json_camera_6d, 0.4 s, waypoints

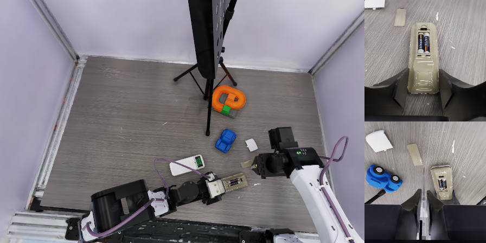R 262 160 789, 7 27 96, 3 96 -27, 10. L 146 246 847, 92 -13 36, 28 88 -38, 49. Camera 892, 1 -40 -92
{"right": {"position": [0.262, 0.160, 0.789], "rotation": [0.997, -0.052, -0.059, 0.035, 0.962, -0.270], "gripper": 0.010}, "left": {"position": [0.146, 0.246, 0.847], "rotation": [0.271, -0.453, -0.850, 0.277, 0.882, -0.382], "gripper": 0.049}}

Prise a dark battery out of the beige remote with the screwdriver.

{"right": {"position": [0.235, 0.177, 0.774], "rotation": [0.979, 0.202, -0.014, -0.192, 0.904, -0.382], "gripper": 0.000}, "left": {"position": [0.145, 0.247, 0.851], "rotation": [0.286, -0.463, -0.839, 0.286, 0.877, -0.386], "gripper": 0.008}}
